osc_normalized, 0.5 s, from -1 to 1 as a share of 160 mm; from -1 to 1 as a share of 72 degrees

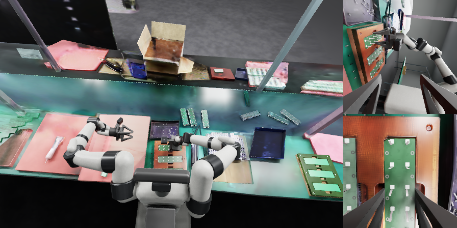R 359 -24 38, -2 41 -91, 100 7 1, 44. L 365 229 202, 0 -99 -17, 8 -17 98, 62. Camera -154 -23 1235, 56 0 -83, 4 -100 3

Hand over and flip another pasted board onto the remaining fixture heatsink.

[0.008, -0.010, 0.072, -0.002, 0.000, 0.001, -0.15, 0.000, 0.000, 0.000, 0.000, 0.000, 0.000, -0.38]
